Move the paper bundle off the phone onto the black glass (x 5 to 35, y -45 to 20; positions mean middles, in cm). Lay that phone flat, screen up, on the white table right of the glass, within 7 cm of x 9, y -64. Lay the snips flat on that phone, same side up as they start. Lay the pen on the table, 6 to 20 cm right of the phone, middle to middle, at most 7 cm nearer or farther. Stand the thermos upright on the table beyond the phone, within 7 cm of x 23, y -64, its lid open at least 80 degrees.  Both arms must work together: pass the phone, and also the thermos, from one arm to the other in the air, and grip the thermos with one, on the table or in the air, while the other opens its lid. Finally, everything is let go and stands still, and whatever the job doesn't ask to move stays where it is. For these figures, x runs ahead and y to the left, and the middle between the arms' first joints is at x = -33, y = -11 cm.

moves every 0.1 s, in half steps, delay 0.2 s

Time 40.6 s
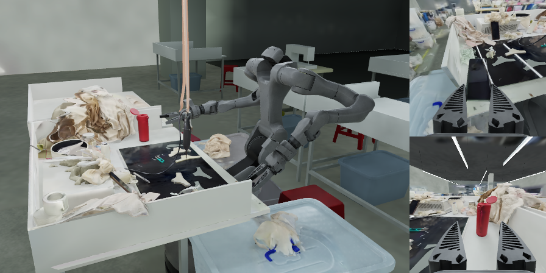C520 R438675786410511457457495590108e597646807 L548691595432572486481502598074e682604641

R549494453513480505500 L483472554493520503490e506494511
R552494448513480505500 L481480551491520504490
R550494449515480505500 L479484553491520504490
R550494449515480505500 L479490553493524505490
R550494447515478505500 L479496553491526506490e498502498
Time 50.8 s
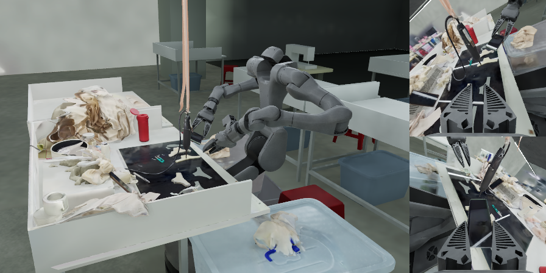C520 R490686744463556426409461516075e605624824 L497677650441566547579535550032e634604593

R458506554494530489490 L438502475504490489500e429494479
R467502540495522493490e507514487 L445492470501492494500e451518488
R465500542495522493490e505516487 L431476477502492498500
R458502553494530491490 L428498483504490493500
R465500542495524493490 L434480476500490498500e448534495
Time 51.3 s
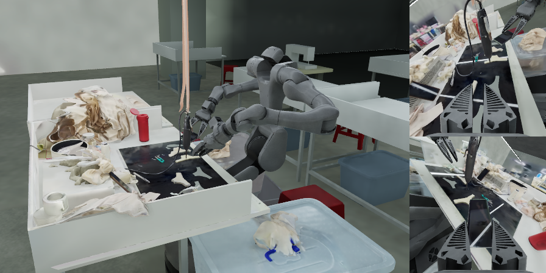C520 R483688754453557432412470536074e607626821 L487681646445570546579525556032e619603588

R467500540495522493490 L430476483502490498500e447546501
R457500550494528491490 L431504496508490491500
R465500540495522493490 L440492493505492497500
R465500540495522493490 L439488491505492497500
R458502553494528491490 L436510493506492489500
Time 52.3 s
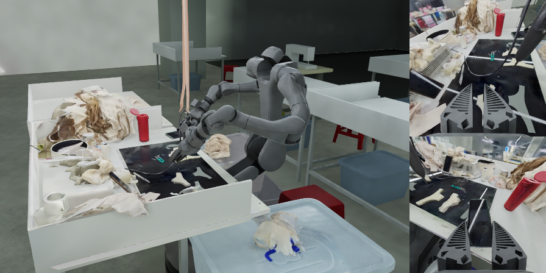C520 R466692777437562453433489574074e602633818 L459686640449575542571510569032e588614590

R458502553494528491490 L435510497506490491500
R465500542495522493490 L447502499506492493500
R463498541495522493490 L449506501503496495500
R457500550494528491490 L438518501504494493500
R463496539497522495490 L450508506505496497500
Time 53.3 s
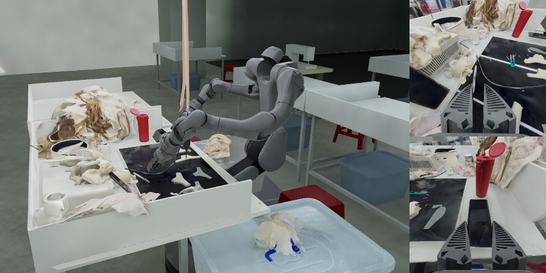C520 R452697796433569473464501593074e587644815 L435695639452577542565499576032e561613600

R495516495 L478510508
R496518497 L478512510
R496512499 L482508508
R496510497 L486506507
R496508497 L489504506
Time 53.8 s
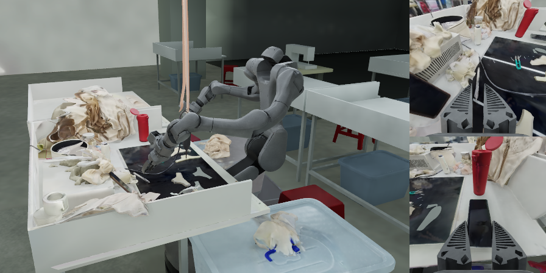C520 R451701796433569473464502593074e586645813 L430698640452577542565499576032e555612604

R498506498 L491504506
R496506499 L492504507
R498506498 L492504507
R498504498 L491504504
R496504497 L493502505
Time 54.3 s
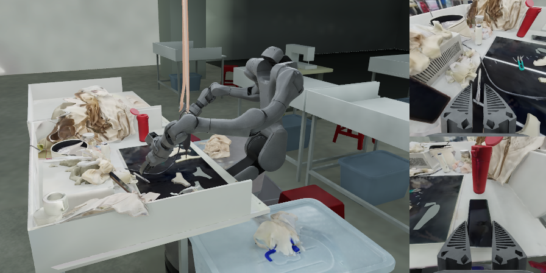C520 R451704796433569473464502593074e587645813 L427699641452577542565499576032e553612606

R496502497 L497500505
L501498504
hold
hold
hold
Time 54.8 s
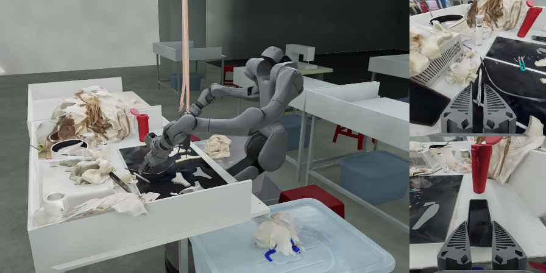C520 R451704796432568472464502593074e587645813 L426699641452577542565499576032e551611607

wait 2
L498504502500500500493
L497508504500502500493
L496508507
L496504507
L496506507500502500500
L494508507
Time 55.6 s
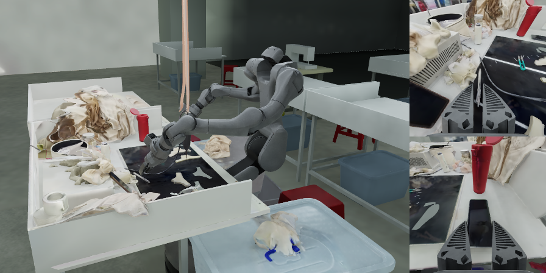C520 R450704796432568472464502593074e587645813 L426701642453577543566499575026e550611608

L494506507502504500500
L496506507
L495502505
L497504505
L497506505
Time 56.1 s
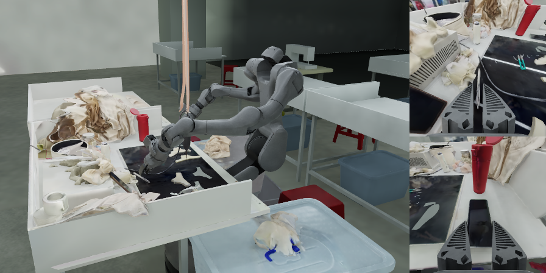C520 R450704796432568472464502593074e587645813 L425703643454577544568498574026e548611609

L497510505500502500500
L495512505
L497504505
L497502505
L497506504500502500500
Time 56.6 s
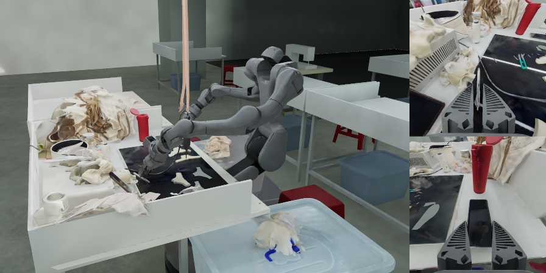C520 R450704796432568472464502593074e587645813 L425704644454577544568498573026e547611611

L497510504
L497508505
L497508504
L498510502
L498506502
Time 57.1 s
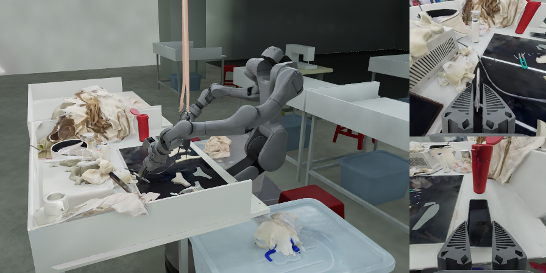C520 R450704796432568472464502593074e587645813 L425707645455577545569498573026e546610612

L498504502
L498506500
L498506500
L498504502
L498504502
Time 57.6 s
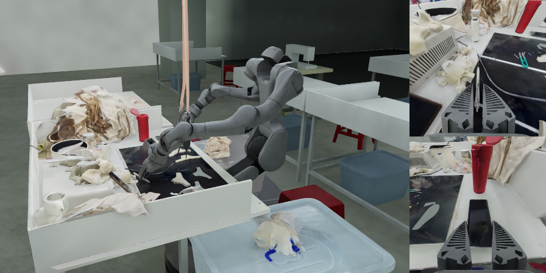C520 R450704796432568472464502593074e587645813 L425708645455577545569498572026e545610613

L498506500
L498506500
L500506500
L500506500
L500506500
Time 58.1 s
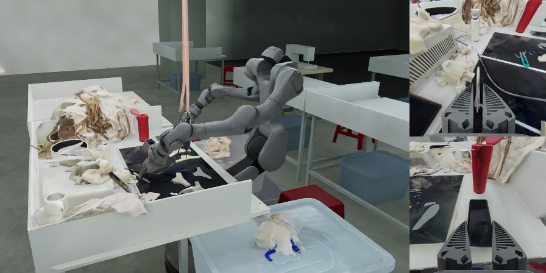C520 R450704796432568472464502593074e587645813 L424708645455577545569498572026e545611613

L500506502
L500504502
L500500500
hold
hold
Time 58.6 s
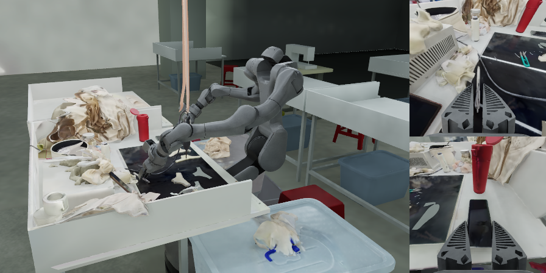C520 R450704796432568472464502593074e587645813 L424709645455577545569498572025e545611613

hold
hold
L500502500500500500481
L500502500500500500481
L500502500500500500495
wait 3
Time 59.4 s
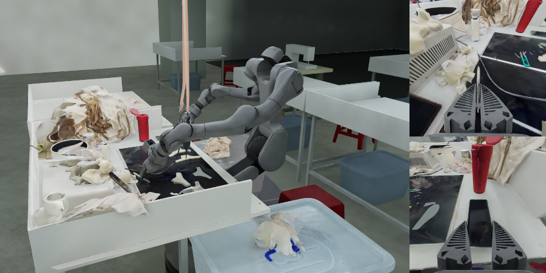C520 R450704796432568472464502593074e587645813 L424709645455577545569498572010e545611613

hold
hold
R500500500500502498526
R500500500500502498526
R502500498500500500523
R502500500500500500505
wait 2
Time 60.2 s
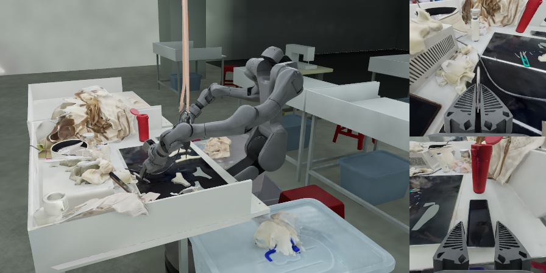C520 R450704796433569473464502593098e587645813 L424709645455577545569498572010e546611612

hold
R512460501 L509466494
R522418501500498500500 L521430488
R531430480503488505460 L540434484500502502500
R538462455507478508460 L555454483499504504500
R530478465505482507460 L548478488
R528482465505482507477 L554488487497502504500
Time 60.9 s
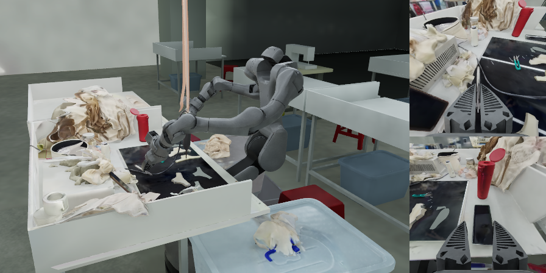C520 R456691791433567468457500590055e590642816 L430696643454576545570501571010e554611604

R532480454508478510486 L566486489497504505500
R530484453506478509500 L564494485497504504500
R533486450504476509500 L564494485497504504500
R536486444506474509500 L568488486497504505500
R535488450507478508500 L564494485497504504500
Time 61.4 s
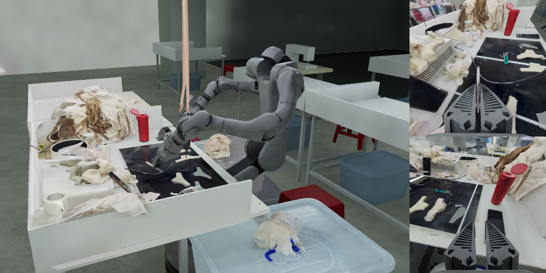C520 R464687780435563458441492581031e600635818 L443691640452576544573507568010e570614595

R535488448507478508500 L566496485497504504500
R537484442506474509500 L568488486497504505500
R533486448504476509500 L564494489497506505500
R533486448504478509500 L563496491495506505500
R537484442506476509500 L569490492495506505500
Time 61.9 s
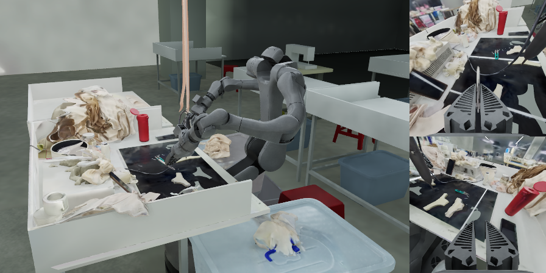C520 R473683767440561448427483566031e607629819 L458687636449574544575513565010e588612589

R535486448504476509500 L565492493497506504500
R536486446504476509500 L563500501497506505500
R537484442506474509500 L566498508496506507500
R534486446507476508500 L563504513495506503500
R534486446506476509500e504496501 L563510523495508505500
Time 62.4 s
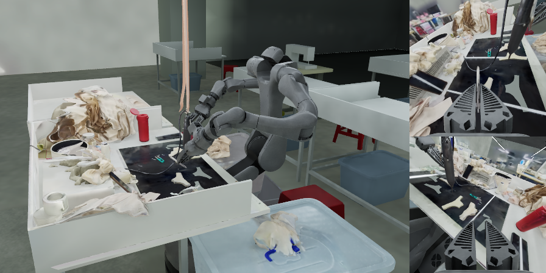C520 R482679754446558439417474549031e610625820 L472682634446572543576521561010e604606587

R538484438506474509500e504500499 L560506533494510509500
R532482445504478509500 L562516538495508505500e553504511
R532486445504476509500 L560518543495508503500e554526515
R538490438506474509500 L567526559499510504500
R535490442506476509500 L560522554499510506500
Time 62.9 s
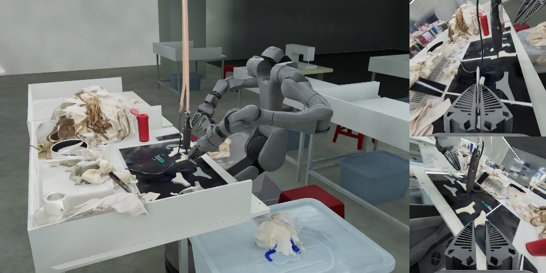C520 R490676741455558432411465530031e610624821 L483680639442570541578531555010e618602588

R535492442504476509500e491506502 L560522554497508505500e553532519
R538496436504474509500e487510501 L558516553497508505500e557540522
R532492437504476511500 L558514555499508506500
R532494435506476511500 L552512554496508507500
R534496434506476511500 L549510557496510507500
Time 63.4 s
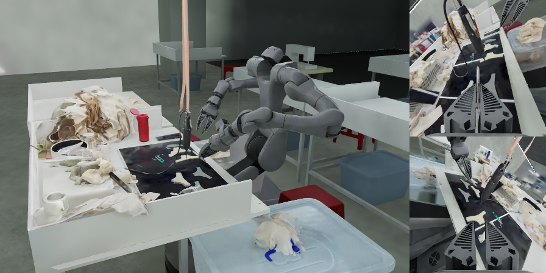C520 R499675727465558426410458509031e606623823 L495682651440568542578540547010e631607592

R534496434504476511500 L546508555496510507500
R532498433504476511500 L539508555496508509500
R532498433506474511500 L534508560496508509500
R529498439506476509500 L529506557496508507500
R516498463505486507500 L520504539499506504500
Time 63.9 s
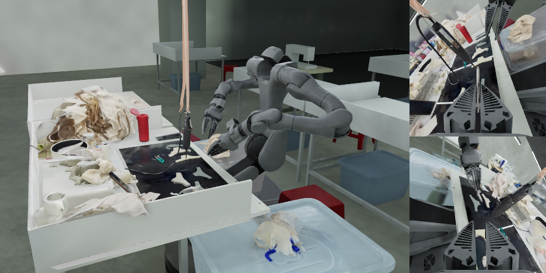C520 R508676711477559423414450488031e598624827 L504684663437565543578549539010e639609596

R511498470503490507500 L514504532499504504500
R513500468503488507500 L511504533499504506500
R510500471503488507500 L512504531497504504500
R507500477503492505500 L509504526497504504500
R506500483501494504500 L506504518
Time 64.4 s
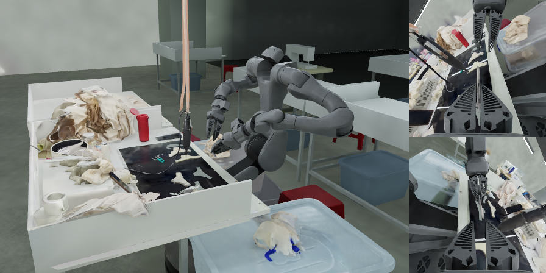C520 R513676702483560422418447477031e588625829 L507685672436563544577553535010e640609596

R503498484501494504500 L505502515500502502500
R503498486502494502500 L505502513
R500498490 L504502509
R504500491502498502500 L503502507500502502500
R504500491502496502500 L502502509
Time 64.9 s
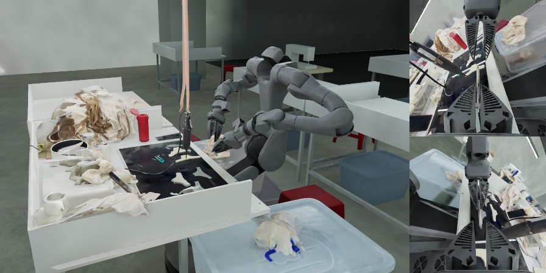C520 R514676699485561422421446473031e583625830 L508685676436563544577555533010e639609596

R502500492 L504502511
R501502494 L502500509498502502500
Le503508505
Le505510505
hold
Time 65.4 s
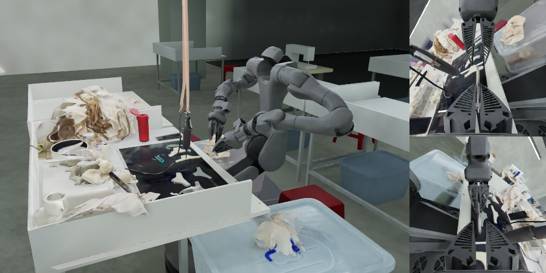C520 R516676697487561422421446471031e580625830 L509686678436562545577556531010e639609596

hold
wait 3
R495512487500498502500
R488524477
R481524482
R486512491
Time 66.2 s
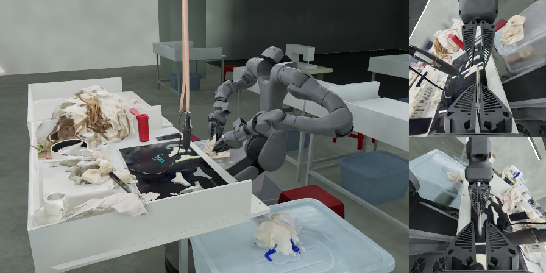C520 R515679694487561422422445470031e578626830 L509686678436562545576556532009e639610596

R489510492
R490514490
R488512491
R489510494
R493510494
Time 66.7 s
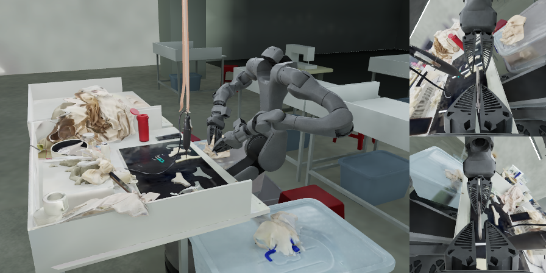C520 R513682691487561422422445470031e571627830 L509686678436562545576556532009e639610596

R493508494
R493508494
R493508494
R495506497
R496502499
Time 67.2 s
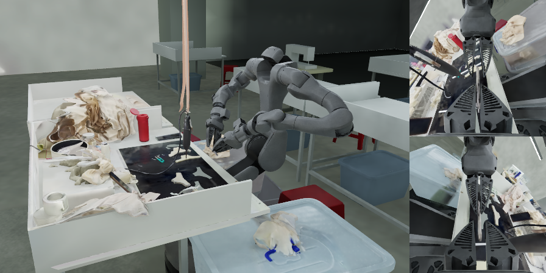C520 R512684690487561422422444470031e568627829 L509686678436562545576556532009e639610596

hold
R500502500500500498475
R500504500500500498475
R500504502500500498493
hold
